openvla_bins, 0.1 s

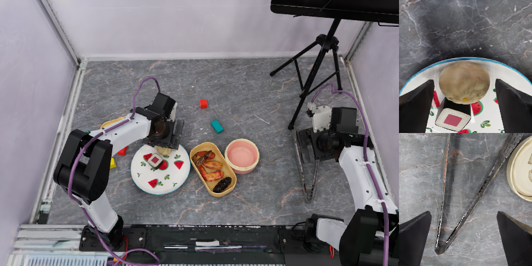R 370 62 954, -2 0 100, 97 -23 2, 84. L -122 42 1056, 10 17 98, 98 17 -13, 74. Camera 969, -3 -49 -87

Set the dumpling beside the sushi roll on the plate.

128 128 128 128 128 128 255 128 128 128 128 128 128 213
